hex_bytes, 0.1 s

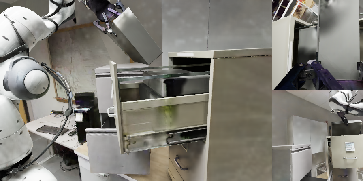R -50 -92 653, 62 72 -32, -78 61 -14, 56. Camera 772, -1 23 97, 100 5 0

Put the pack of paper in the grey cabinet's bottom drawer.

7FD7FD804800800800CF1
